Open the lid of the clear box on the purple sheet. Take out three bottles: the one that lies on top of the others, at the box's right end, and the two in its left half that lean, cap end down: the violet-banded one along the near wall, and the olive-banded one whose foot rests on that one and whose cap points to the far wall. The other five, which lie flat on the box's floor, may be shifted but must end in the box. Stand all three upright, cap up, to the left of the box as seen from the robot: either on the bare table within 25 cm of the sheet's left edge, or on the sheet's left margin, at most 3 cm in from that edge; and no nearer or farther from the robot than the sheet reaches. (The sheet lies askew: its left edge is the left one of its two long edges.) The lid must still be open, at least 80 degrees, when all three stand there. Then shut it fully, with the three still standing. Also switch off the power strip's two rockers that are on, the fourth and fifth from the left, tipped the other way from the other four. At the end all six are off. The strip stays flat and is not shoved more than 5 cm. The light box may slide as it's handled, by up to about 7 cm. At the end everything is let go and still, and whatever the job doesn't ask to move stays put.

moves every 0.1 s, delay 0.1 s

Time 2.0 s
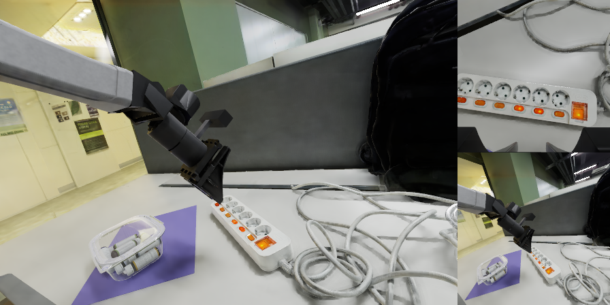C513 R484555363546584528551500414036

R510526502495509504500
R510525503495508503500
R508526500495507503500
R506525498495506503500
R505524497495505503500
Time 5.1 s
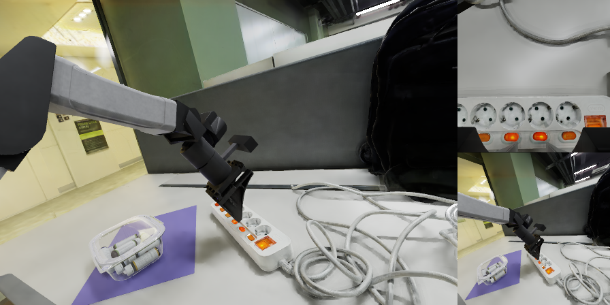C513 R492569367544588517540497408036

R499511502
R498510502
R497509500499497501500
R497509499499497501500
R497509499499497501500
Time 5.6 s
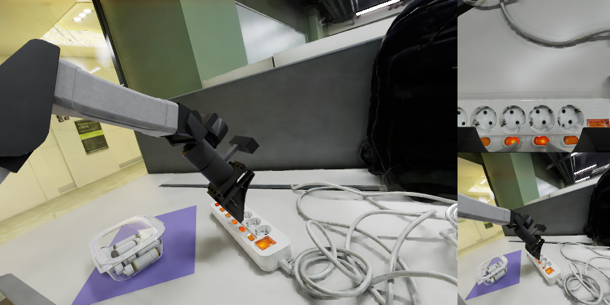C513 R492570368545587518540498408036

R496509498498497501500
R496509497498497502500
R496508498498498502500
R496506499
R497504500
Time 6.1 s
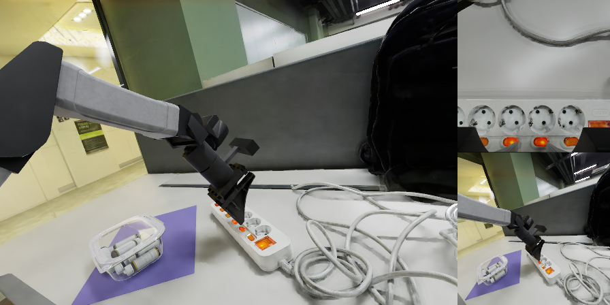C513 R492572368544588517541497409036

R498501500
hold
hold
hold
R499503500
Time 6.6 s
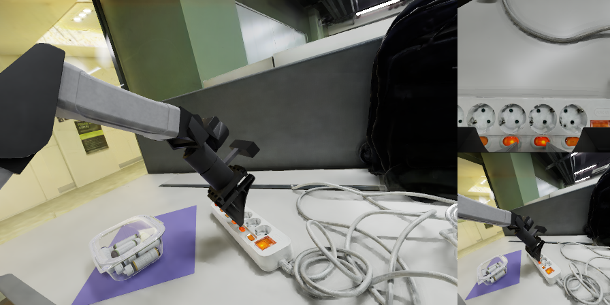C513 R492572368543588518542497409036

R499507500
R498509499
R498510500
R498509500
R498509501
R497509501
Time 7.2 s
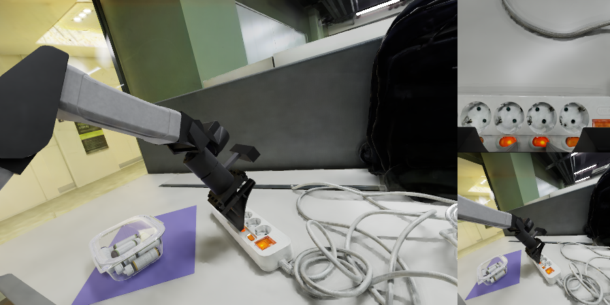C513 R491575367543588517542497409036

R496511500
R495514499
R495515499
R496515498
R496514498
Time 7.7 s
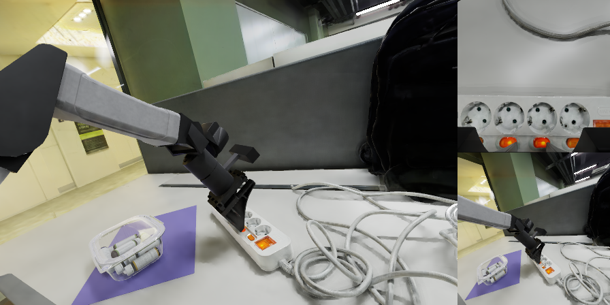C513 R491575367544588519542498409036

R496514497
R496514498
R496514498
R496514498
R496514498
R496514498
R500506499
R503497501
R503490502
R502484503
R503478505
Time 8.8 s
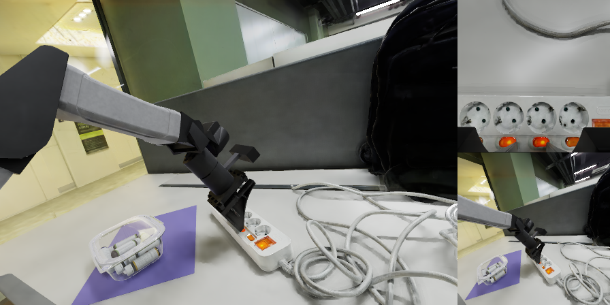C513 R490574366542589516542496409036

R505473508503500498500
R508474512505500497500
R508478512505500497500
R507480511505500497500
R507481510505500497500
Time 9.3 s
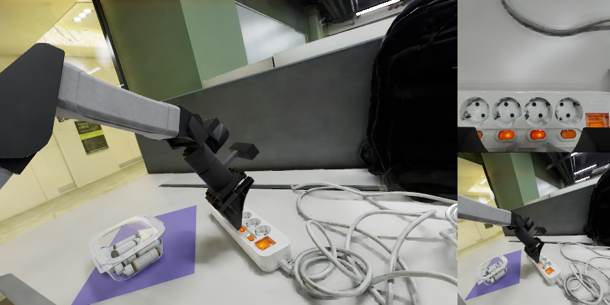C513 R490572366541590514542495410036

R507482510505500497500
R507482510505500497500
R506483509504501497500
R505486506503501497500
R503490503
R501494501
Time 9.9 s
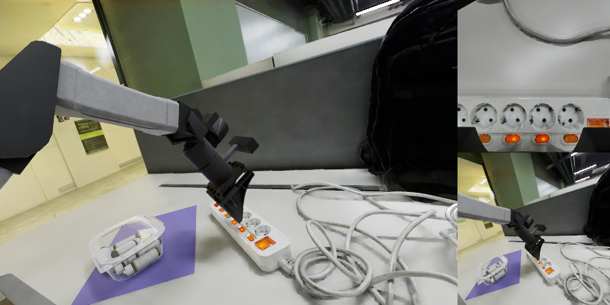C513 R491570368543589517543497410036

R501494501
R501494500
R501494500
R501494500
R501495500
R501495501
R500495501
R500497501
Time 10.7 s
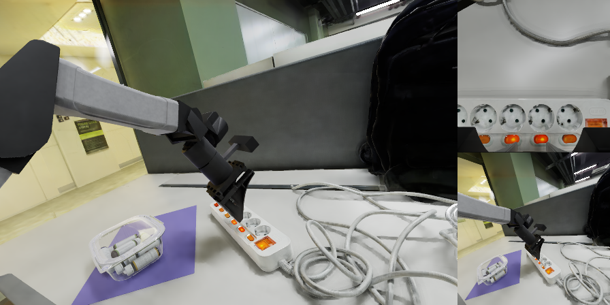C513 R492569368544588517542497409036

hold
hold
hold
hold
R494488491499500502539
R488475481497499503539
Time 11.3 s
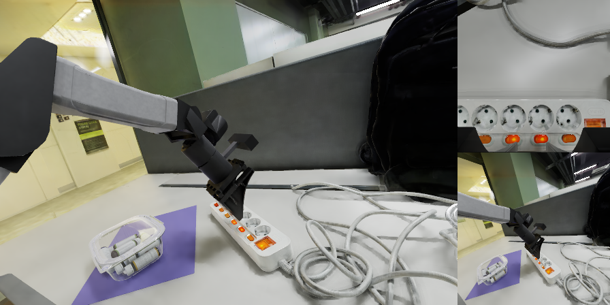C513 R491568367543589516542496409051

R479467475499498505524
R473467473502496506500
R463483474503493512500
R456499475504490518500
R451511476503488522500
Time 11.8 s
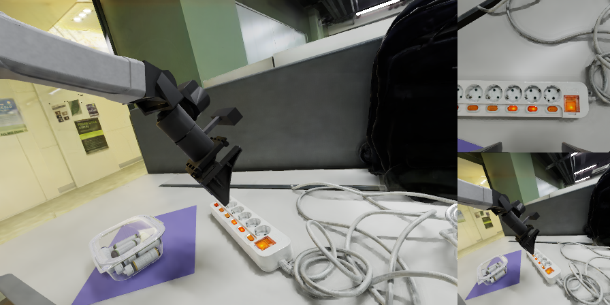C513 R481551358536590523545505411075

R450514477504486523500
R463513485503489518500
R462510486504488518500
R459510484505488519500
R465511485503490516500
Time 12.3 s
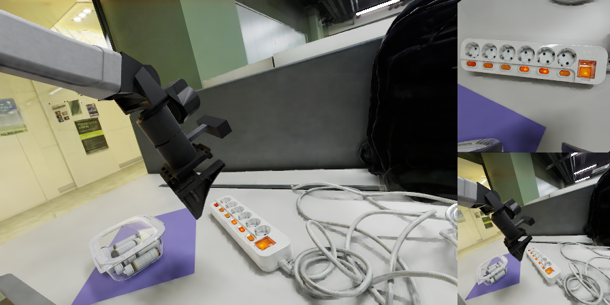C513 R468551352516594531552519417075

R464511485504489517500
R459511483505488519500
R466512484504490516500
R464512485505489517500
R460513484506488518500
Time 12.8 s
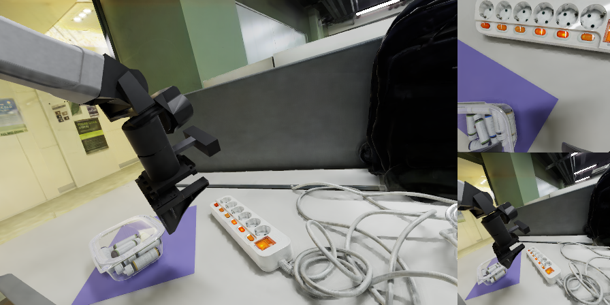C513 R455552347494592538556535425075

R465513484504490516500
R463514483505489517500
R460514482506489518500
R465513483504490516500
R462513485505489516500
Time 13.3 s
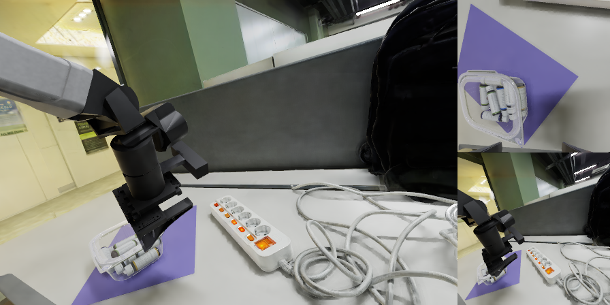C513 R444554342476588541556548432075

R459514485506488516500
R459514484505489516500
R462519486502491516500
R464521491501492514500
R466523492499493513500
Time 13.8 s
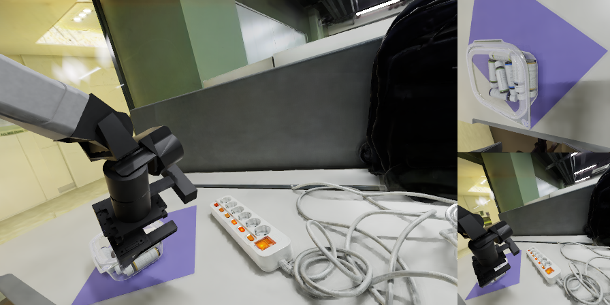C513 R433558339460580545554560441075

R469525490497494513500
R476523495497496510500
R480520499497497508500
R483517501498498506500
R484516500497499506500
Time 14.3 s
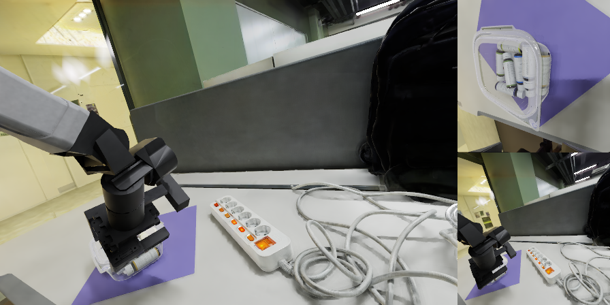C513 R429559341456577547554564446075

R485516499497499506500
R485517498496499506500
R486517498496499505500
R486517496496499506500
R488518494495499506500
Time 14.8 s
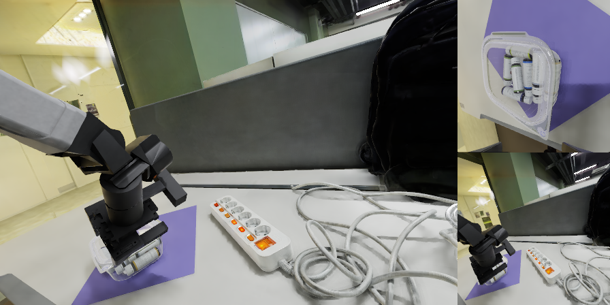C513 R428559345457576549555565448075

R489518492494499506500
R489518491494499506500
R489519491494499506500
R489519491494499506500
R489519491495499505500
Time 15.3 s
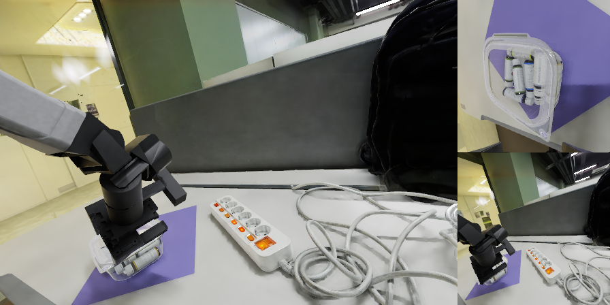C513 R428559345457576549554565447075

R490516491495499505500
R493509494497499503500
R497503498
R498500499
hold
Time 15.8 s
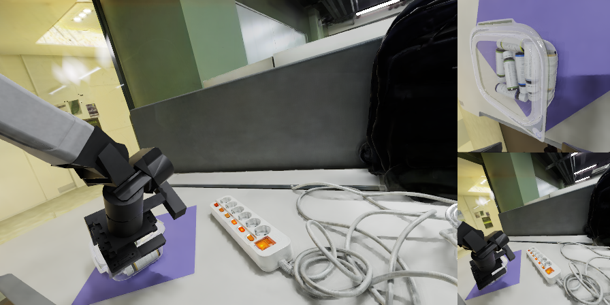C513 R425563343453576546552565445075

hold
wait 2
R496500502
R493501505
R492500506
R493500505
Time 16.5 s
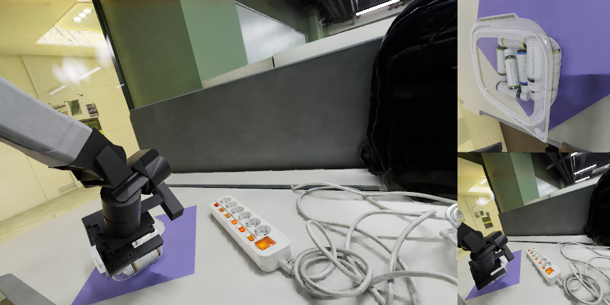C513 R423563344452575545552566446075

R497501503
R498501504
R498500506
R498501505
R500501504
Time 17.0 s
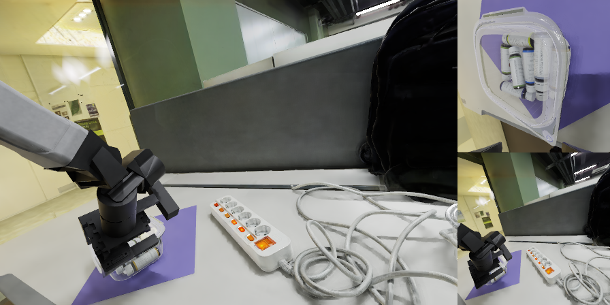C513 R420563345452575545552566446075

R501501504
R502501504
R503502503
R504502503
R504502503
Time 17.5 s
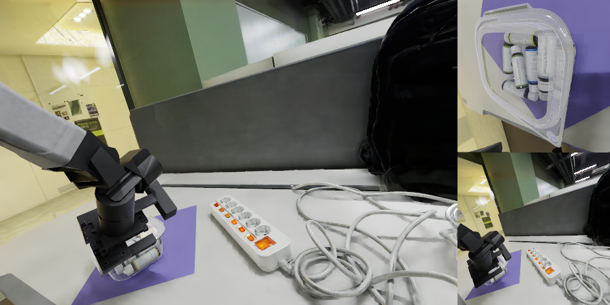C513 R420563346452575546551566446075

R504502503
R504502502
R504502502
R503501502
R502500502
R502499502
R502499502
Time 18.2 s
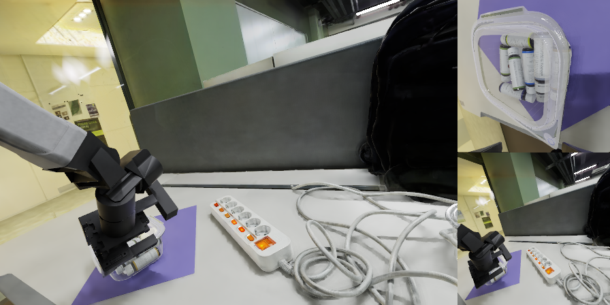C513 R420564346453576545552565445075

R501498502
R501498502
R501498502
R501498502
R501498502
R501498502
R501498502
R501498502
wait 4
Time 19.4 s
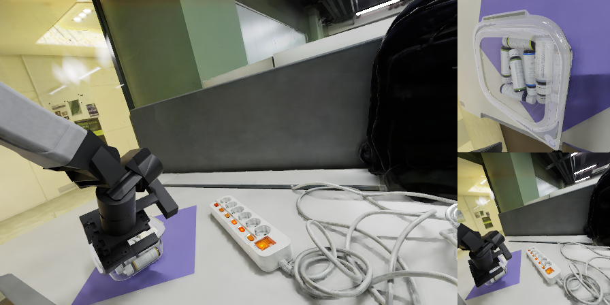C513 R421564346454576546552565445075

R500500500500500501495
R500500500500500501495
R500500500500500501495
R499500500500500501495
R499500500500500501495
R499499500500500500495
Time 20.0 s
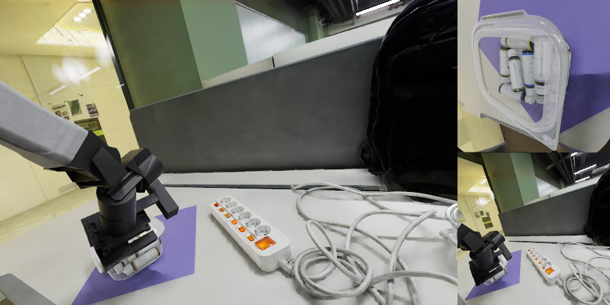C513 R421564346454576545552565445062

R499499501500500501495
R498499501501500501495
R498498502501500500495
R497498502500500500495
R497499501500500500495
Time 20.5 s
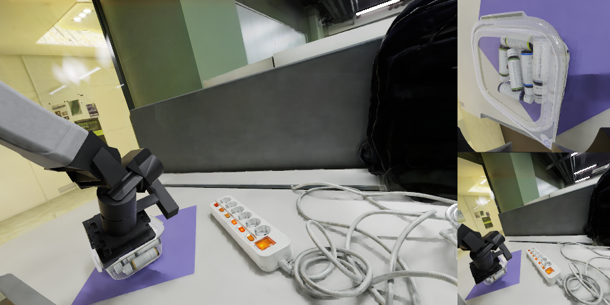C513 R421564347454576546552565445051

R497499502500500500495
R497499502500499500495
R497499502500499500495
R497499502500499500495
R496500501
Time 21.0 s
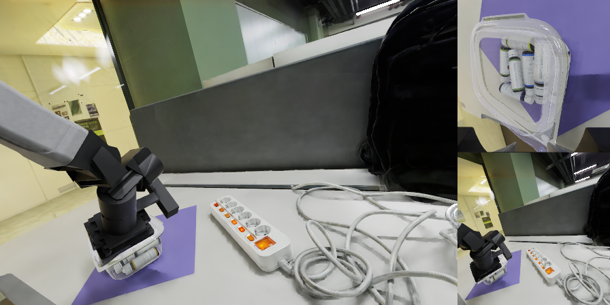C513 R421563347454576546552565445037

R497501500
R498501500
hold
hold
hold
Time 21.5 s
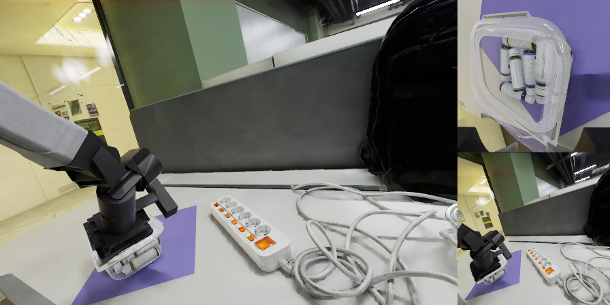C513 R420564347453576545552565445035

hold
R500492497505501504500
R500485494510502508500
R498483493514501513500
R497481490515501516500
R496487489514501519500
R495493487513500521500
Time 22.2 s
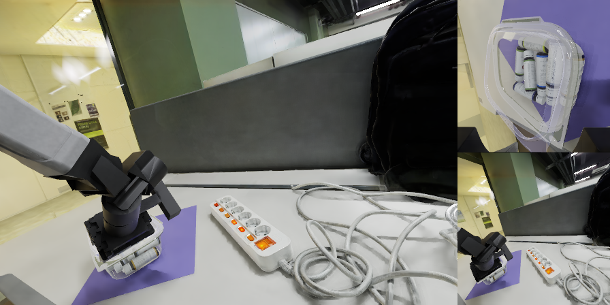C513 R420561349445561558543580457035

R495492488514500522500
R494493488513499523500
R492493489510499522500
R491492491507499520500
R491494493501499516500
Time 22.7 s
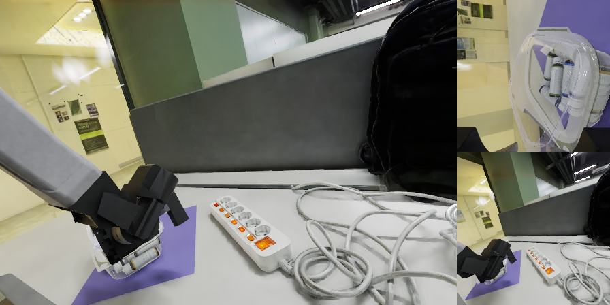C513 R420557351434530569525595482035

R491496494497500511500
R493498497496501506500
R495500499497501503500
R495502500
R496501502499500500500
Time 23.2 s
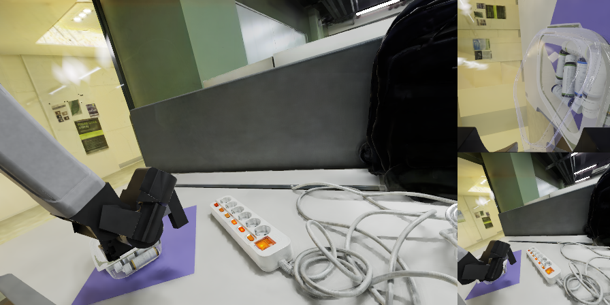C513 R419555352432527569518596480035

R498502503
R499502502
R501502502
R502502502
R502502502
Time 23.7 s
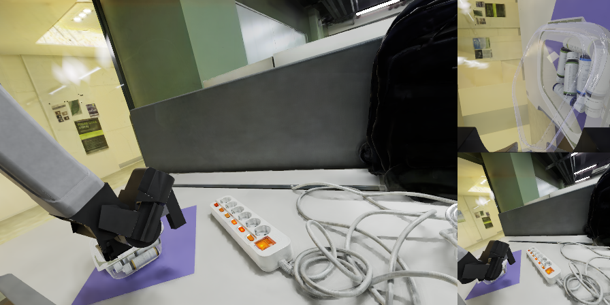C513 R418555352432527568518596480035

R502502502
R501502501
R501502501
R501502501
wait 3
R506489502499502497517
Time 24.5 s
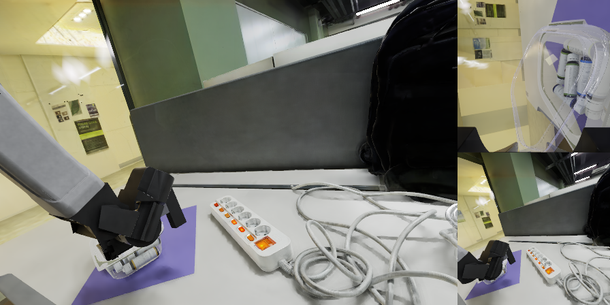C513 R418555352432527568518596480035

R511477504499502496518
R515464506502502493507
R519451510508501489500
R524444515505501486500
R528442519501503485500
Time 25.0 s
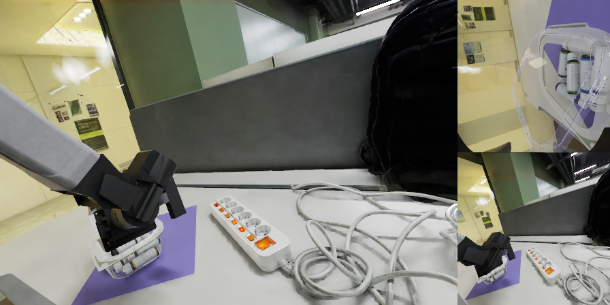C513 R421546354434536566519593468052

R533454525499506485500
R537466529496508487500
R529480520496507491500
R531488520497508494500
R532493519496510497500
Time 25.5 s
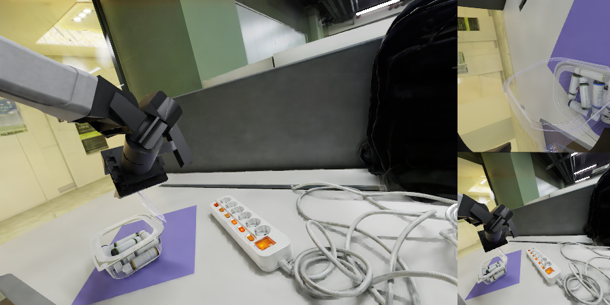C513 R431532365444549567529587461052

R532492519496510498500
R534490521497511499500
R536491523499512500500
R534494522499512501500
R535500522499512502500
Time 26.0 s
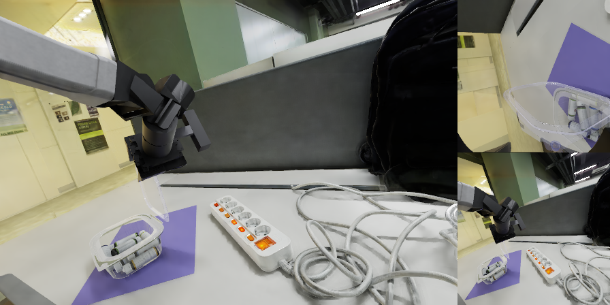C513 R443529375455552573527585456052

R537503524499512503500
R534504521499510503500
R517504508497508497500
R500501498496505491500
R489503488495503484500
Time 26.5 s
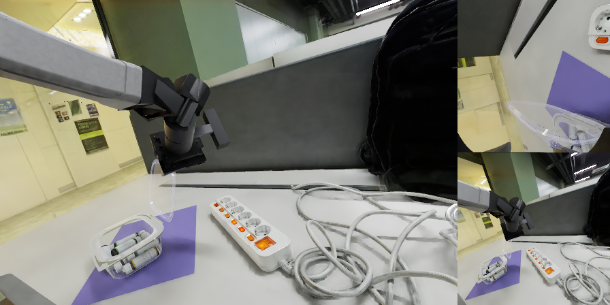C513 R453532382466555576524583450052

R480504480493501480500
R475503475493500476500
R478504474494500474500
R482508473493501473500
R485512473492502473500
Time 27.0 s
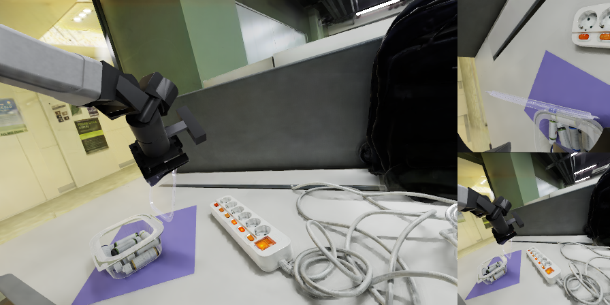C513 R442536376483570569544568442052

R485515472491502474500
R486516472491502474500
R487516471491502474500
R488517471491502473500
R488517471491503473500
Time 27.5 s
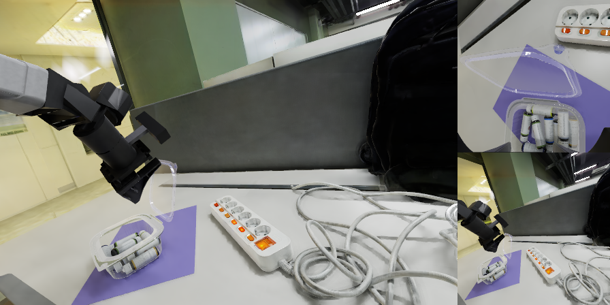C513 R433544368507580560562543435052

R489518471491503473500
R491517472492504475500
R495514474493504478500
R498510477494504482500
R500507481496504485500
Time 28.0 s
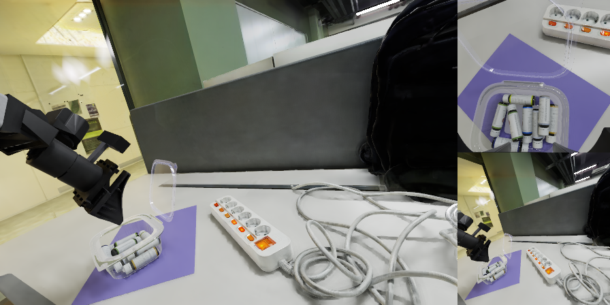C513 R425552361531581550571515432052

R500506485497503488500
R499507486497503491500
R499508488497503493500
R499511488496502494500
R498514488495502494500
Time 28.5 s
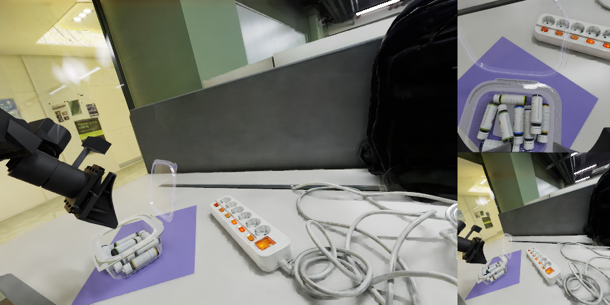C513 R424552359543576549571505430052

R497517487494501495500
R497517487494501496500
R499514488495501498500
R500512488496501499500
R501511488496500500500
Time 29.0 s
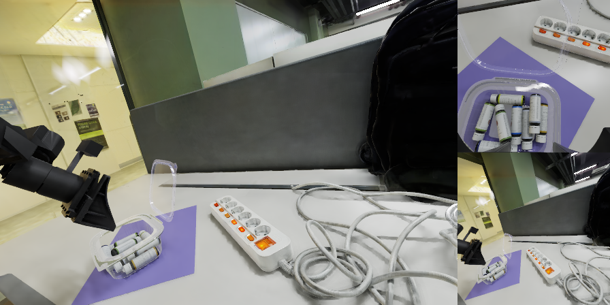C513 R423554359548574547570499429052

R500512488495500501500
R499512488495500501500
R499512488496500501500
R499511489496499501500
R499507493497499501500
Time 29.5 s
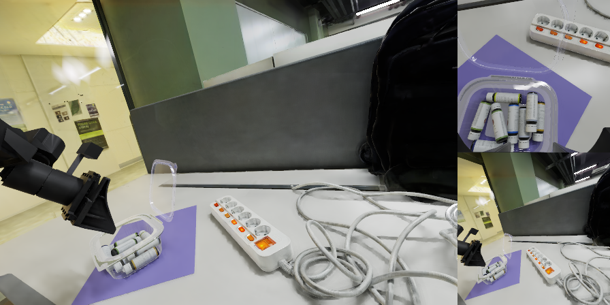C513 R423556357549575544570497429052

R499501498
hold
hold
hold
hold
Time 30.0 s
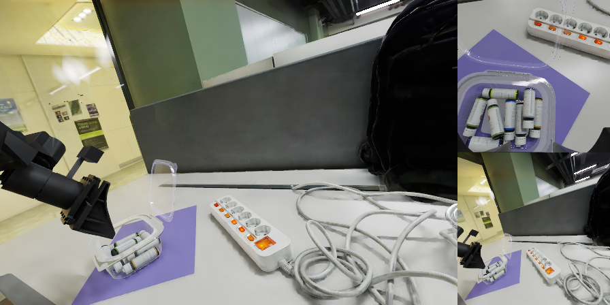C513 R423557356548576544570497429052

hold
hold
R505507504501502500484
R510514507501504500484
R510522508500504500500
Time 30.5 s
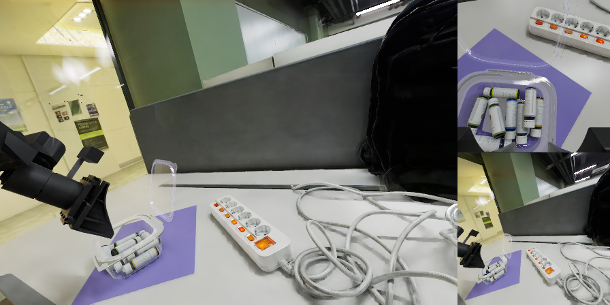C513 R423558357547576545570498429032

R511527506499504500500
R510525506499503499500
R509523505
R508522505
R507522504499501501500
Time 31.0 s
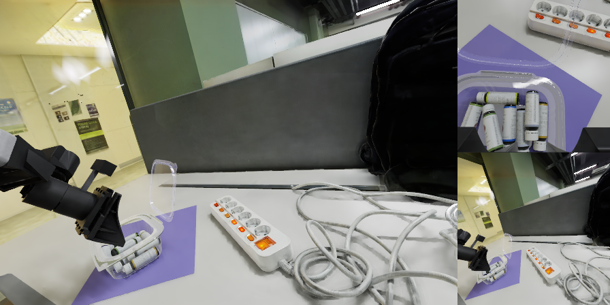C513 R425567360548576543569498427036

R506516501
R506514501
R506512502
R506512502
R506512501
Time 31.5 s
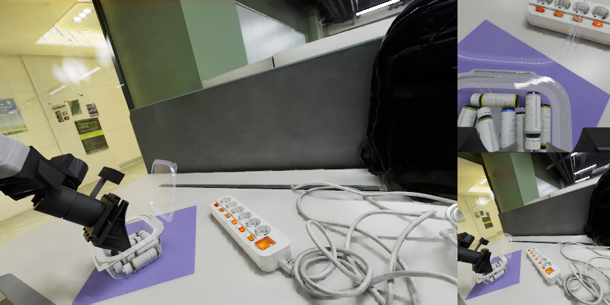C513 R426572361548577543568499427036

R506512501
R506510501
R504510500
R503511501500500498500
R502510501
